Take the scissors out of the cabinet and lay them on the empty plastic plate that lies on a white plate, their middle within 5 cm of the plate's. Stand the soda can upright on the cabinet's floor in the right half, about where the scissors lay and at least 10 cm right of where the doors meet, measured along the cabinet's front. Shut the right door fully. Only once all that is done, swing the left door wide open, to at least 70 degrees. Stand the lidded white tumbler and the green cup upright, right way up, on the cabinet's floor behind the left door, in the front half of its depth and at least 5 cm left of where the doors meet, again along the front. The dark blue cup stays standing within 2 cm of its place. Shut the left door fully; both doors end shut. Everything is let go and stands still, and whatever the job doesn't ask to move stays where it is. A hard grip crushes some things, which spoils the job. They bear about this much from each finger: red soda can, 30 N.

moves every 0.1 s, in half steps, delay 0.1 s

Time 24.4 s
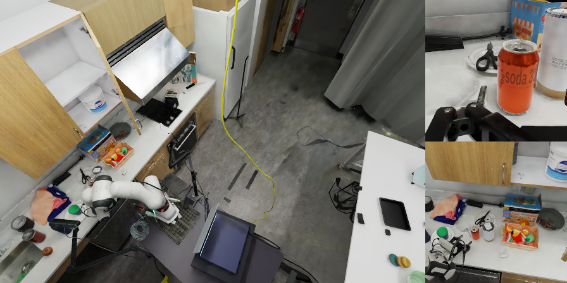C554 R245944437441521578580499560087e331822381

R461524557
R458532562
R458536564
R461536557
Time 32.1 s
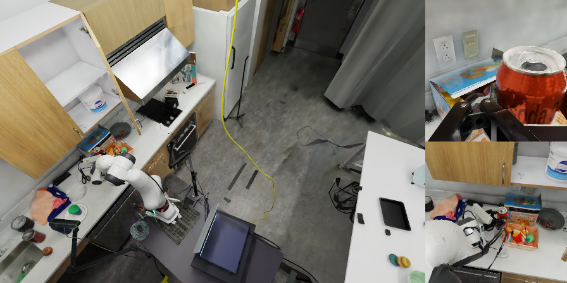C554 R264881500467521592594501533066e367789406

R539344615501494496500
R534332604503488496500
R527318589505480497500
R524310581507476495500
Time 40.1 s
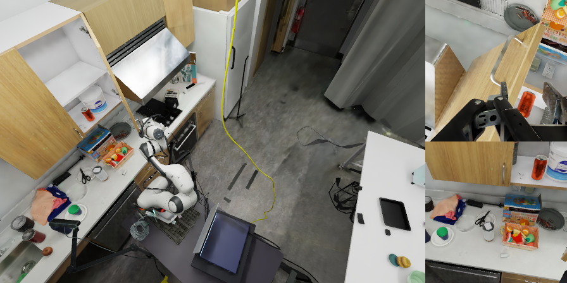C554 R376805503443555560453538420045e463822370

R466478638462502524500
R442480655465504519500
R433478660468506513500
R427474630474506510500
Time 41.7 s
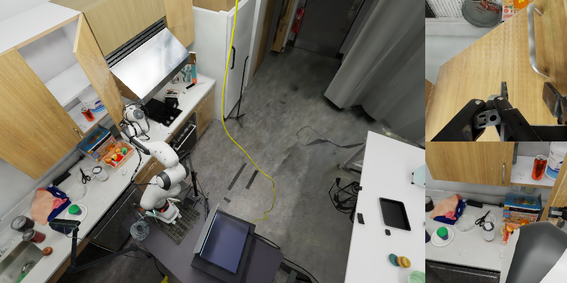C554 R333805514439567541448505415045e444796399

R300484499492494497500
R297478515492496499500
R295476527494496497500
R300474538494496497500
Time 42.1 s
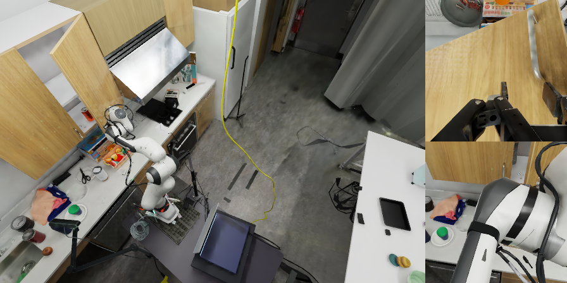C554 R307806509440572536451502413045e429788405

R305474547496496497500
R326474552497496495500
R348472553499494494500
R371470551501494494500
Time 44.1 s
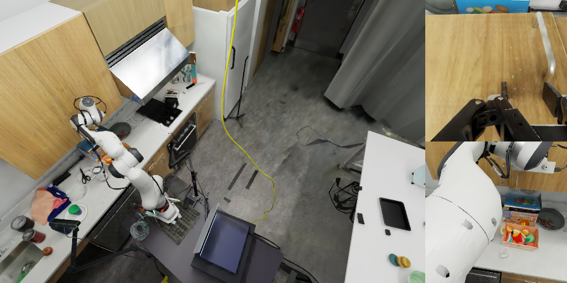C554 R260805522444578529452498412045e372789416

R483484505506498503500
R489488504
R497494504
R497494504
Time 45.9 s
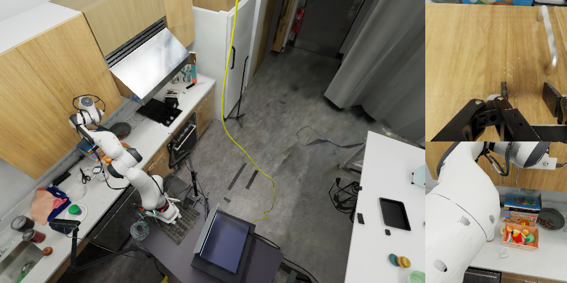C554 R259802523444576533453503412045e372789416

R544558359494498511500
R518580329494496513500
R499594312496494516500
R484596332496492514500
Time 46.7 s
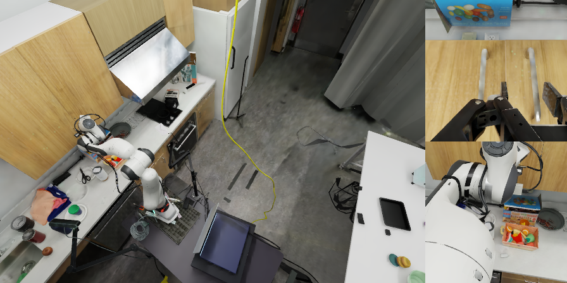C554 R256819499438570537450501414045e393783410

R460532486
R462522486
R466512487
R474506484500496500460
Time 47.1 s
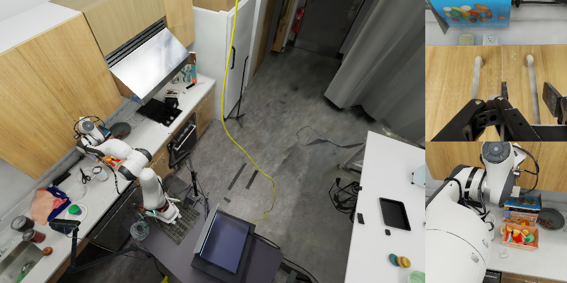C554 R252823501438569537449500414045e389784410

R481502479498494500460
R488502476498494500460
R492502474498494498471
R502502488500496498488
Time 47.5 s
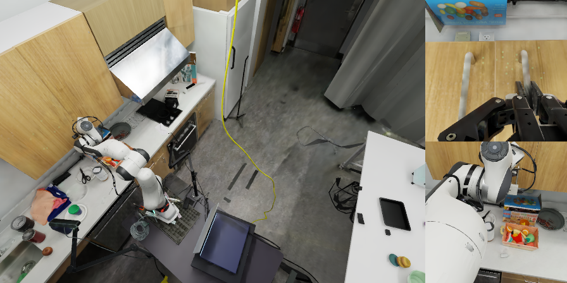C554 R249823500437569536450499414011e386784410

R509502493500498498491
R509502493500498498491
R509500493500498498491
R518502489
R525502484
R543502468501502496491
R559504457501504496491
R587504433500508498491
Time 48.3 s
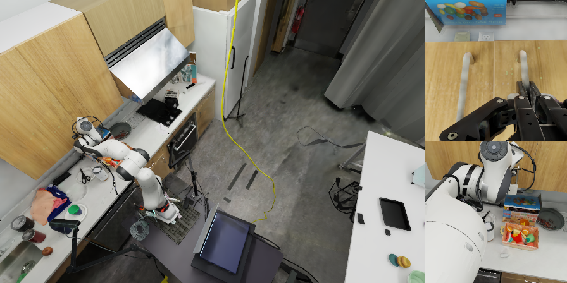C554 R249823499438569537449500414009e387784410

R609504412498510498491
R631504385498510500491
R647504363498510500491
R652504341498510498491
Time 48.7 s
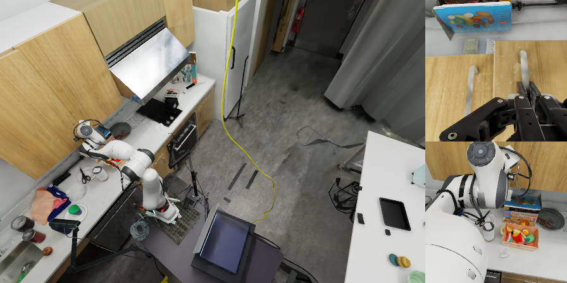C554 R257823493441570542442500419009e397783408

R652504327498512498491
R644504316500512498491
R633502310504512499491
R619502304506512499491
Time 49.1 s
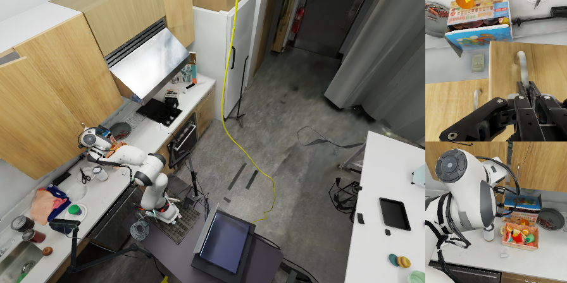C554 R274823476446572544435498424009e416784400

R606502302508512499491
R592502300508514501491
R578500300510514502491
R561500301510514504491
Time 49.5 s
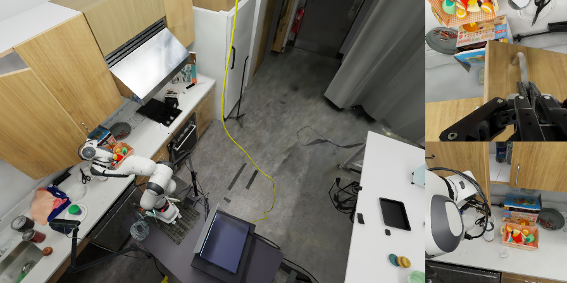C554 R287824453453574547428498431009e431789389

R548500305510512504491
R534500307509512505491
R523500309507512505491
R511500311507512507491
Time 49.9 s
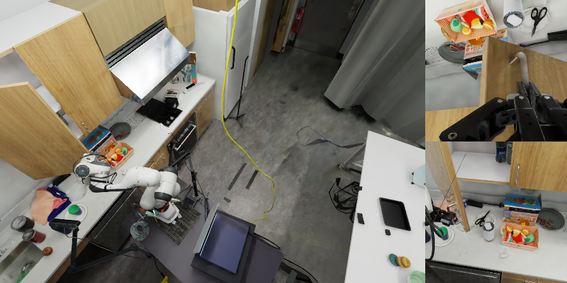C554 R294824428459574553421500438009e438794382

R500500316505514505491
R489500324505514505491
R481500335506518503491
R477500359504518499491
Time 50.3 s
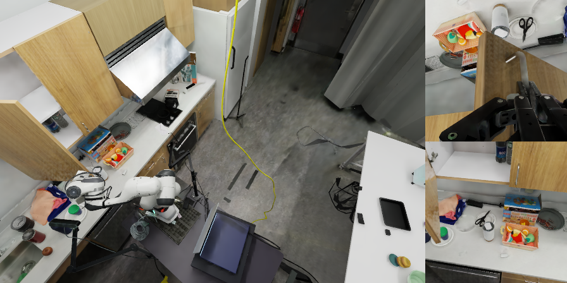C554 R293824400460573556418498443009e437795376

R475500377505520497491
R477500401505518497491
R479500416504516499491
R483498437506512499491
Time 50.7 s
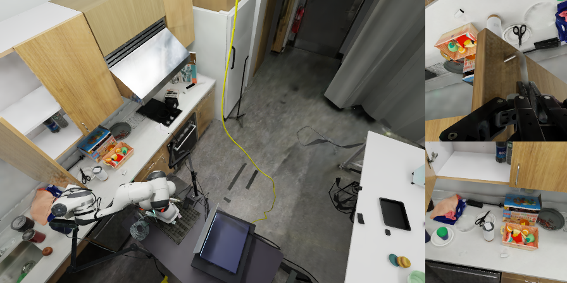C554 R288824381465573558414499449009e427791373

R489498452506510501491
R496498471506508501491
R504498486508506501491
R509498495508504501491
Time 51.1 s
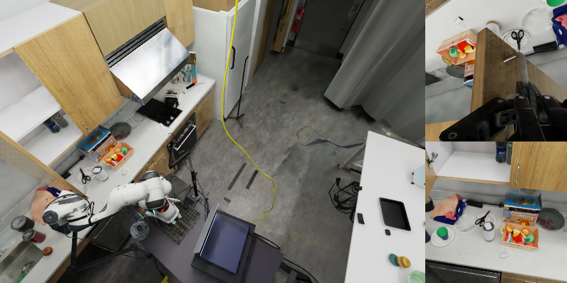C554 R285824374468575558412499452009e421789372

R510498502510504502491
R510498502510504504491
R510498502510504504491
R510498504510504504491
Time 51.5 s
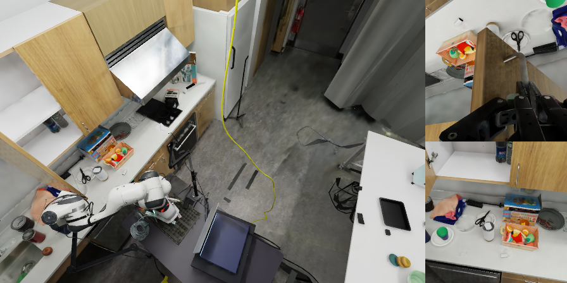C554 R285824373468575558412499452009e420789372

R512498504510504504491
R511498506510504502491
R513498506508502501491
R513498508
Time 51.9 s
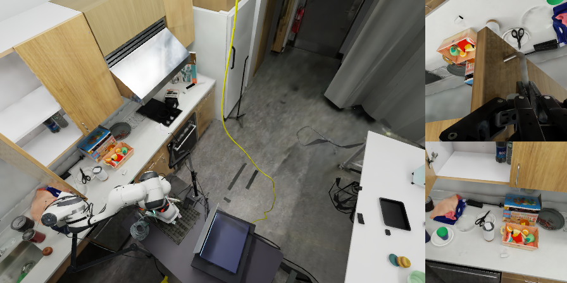C554 R285824373468573560412499453009e419789371

R513500506
R513500506
R513500506
R512500504
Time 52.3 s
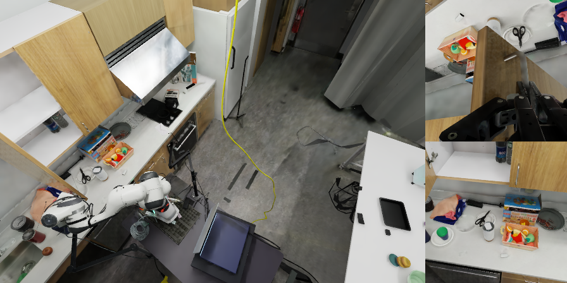C554 R285824373468573561412500453009e419789371

R512500504
R510500502
R510500502
R508500499
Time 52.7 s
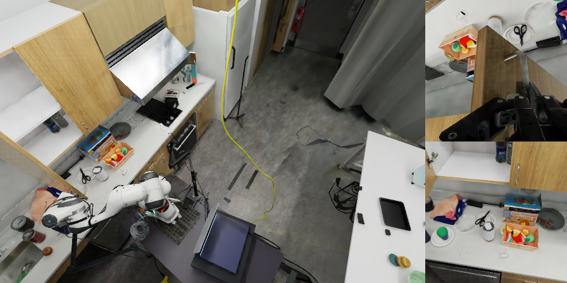C554 R285824374468572562411500454009e420790371

R508500499
R509500497
R509500497498500500514
R509498497498500500514
R517498480498500500514
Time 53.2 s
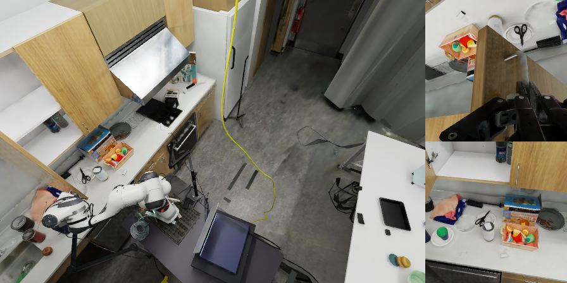C554 R286824374468572562411501454013e420790371

R520498461498500502506
R524502437
R531506420
R546516448498486490540
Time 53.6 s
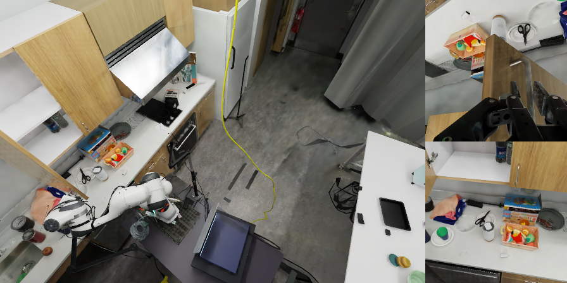C554 R291823369469570564411502455023e423791370

R559524483501474478540
R585542529508456461540
R608558559512444449540
R616584577520430438538
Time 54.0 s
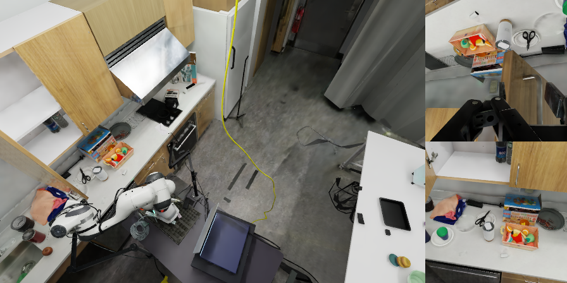C554 R302825367470569565417515446056e431793373

R615600583527420433525
R584620582533414430512
R553632579539408431500
R503642573545408432500
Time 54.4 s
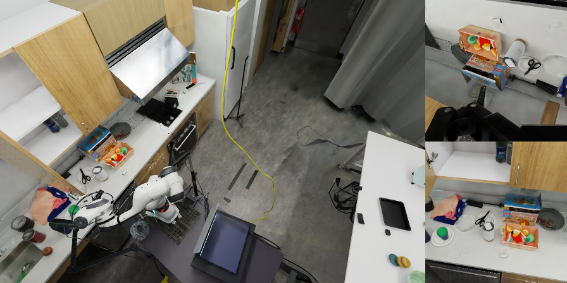C554 R320838380471570565452548427087e447798386

R469650568549408431500
R438658559553410429500
R421662553556412426500
R408668542557414422500
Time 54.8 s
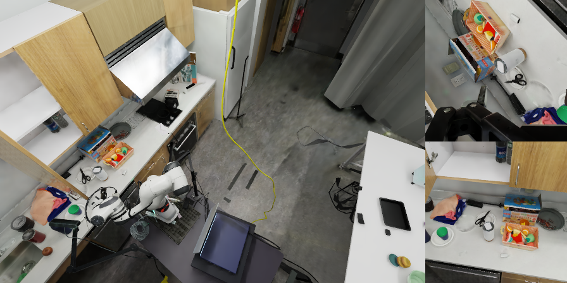C554 R319858393465562570503576435087e450800394

R403676536557418418500
R399680537557426418500
R394684544558434416500
R392686554553444419500
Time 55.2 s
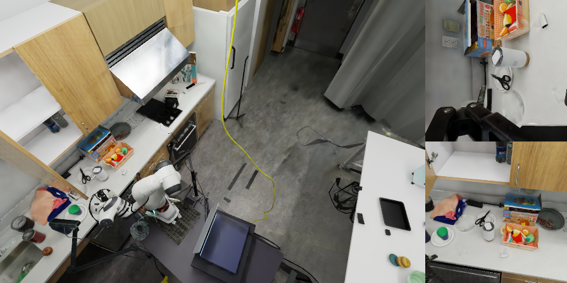C554 R308877403456549575550583475087e436792392

R390688558549450421500
R387686561542458428500
R383684565535466431500
R381678575532474438500
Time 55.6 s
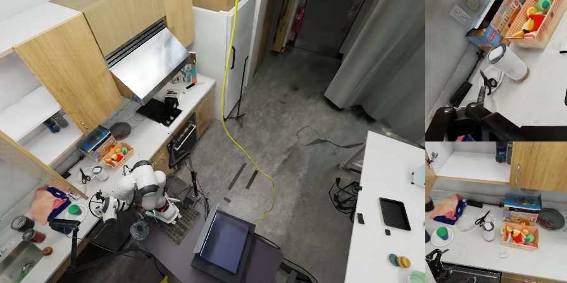C554 R295897416451539578575564515087e404784388

R382676585529480444500
R384674595526484449500
R388674606523488453500
R391670613523490457500
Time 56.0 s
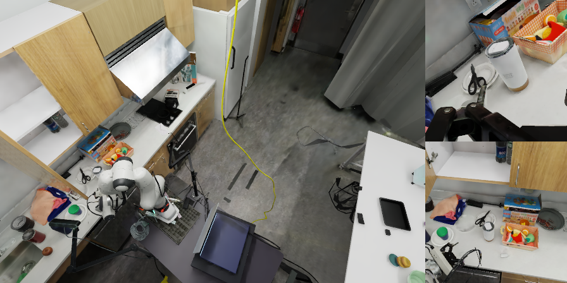C554 R280913430450533580584540536087e370788398

R395668615523492459500
R399666616523492459500
R401664614523494459500
R416654600520494463500
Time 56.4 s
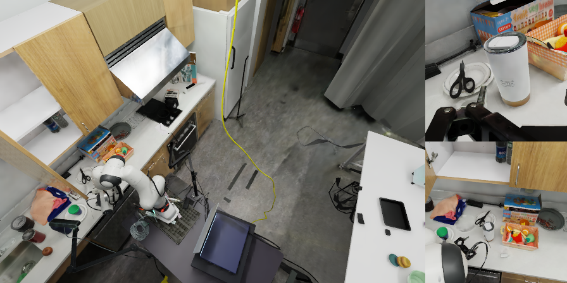C554 R264928448450528582587521546087e348802409

R426642588517496468500
R448622563510498473500
R465604545505498479500
R484584524501498482500
